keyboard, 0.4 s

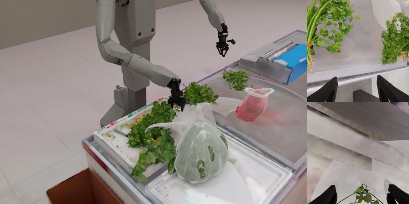R 159 1063 1445, 12 99 -10, 93 -15 -33, 64. L 549 901 1987, -6 71 -71, -64 -57 -52, 53. Base. Camera 1082, 0 56 83, 100 0 0

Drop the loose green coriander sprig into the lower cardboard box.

R> x22 L> x1
